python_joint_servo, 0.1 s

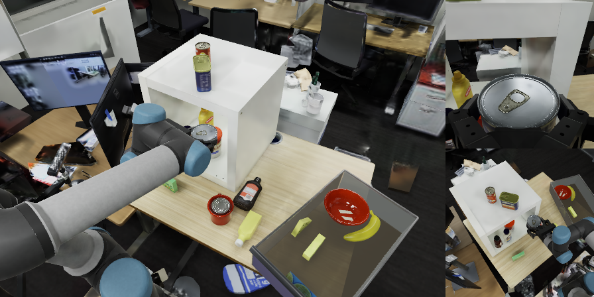R joints -193 -109 122 5 88 -181, 467 41 317, 93 -17 -32, -18 -98 0, 83. Camera -135 -339 975, 62 32 -71, 46 -89 0
arm.servo_j([-3.364, -1.900, 2.131, 0.093, 1.533, -3.154])
arm.gripper.move(0.083)

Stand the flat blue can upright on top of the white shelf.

arm.servo_j([-3.552, -1.986, 2.002, 0.314, 1.264, -3.244])
arm.gripper.move(0.043)
